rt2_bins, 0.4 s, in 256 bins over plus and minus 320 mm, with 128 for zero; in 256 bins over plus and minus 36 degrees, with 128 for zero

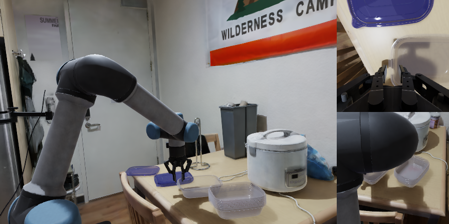R 520 316 85, -1 -1 -100, 92 -38 0, 27. Camera 19 -583 507, 46 88 -11, 88 -47 -6

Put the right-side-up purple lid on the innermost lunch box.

0 128 128 133 128 127 128 161
